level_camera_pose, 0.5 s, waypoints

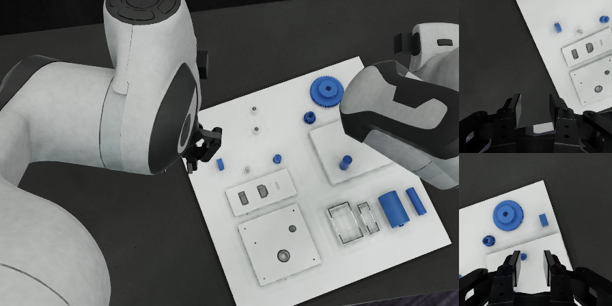R 254 872 382, -16 94 30, 99 15 7, 26. L -75 787 252, 1 99 -16, 100 -2 -6, 32. Camera 1007, 0 95 32, 100 0 0
R564718346484594530599515507026 L481697313501599484600498494032

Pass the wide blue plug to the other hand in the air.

R566730356487593535594501534026 L490704321505598481598499520032
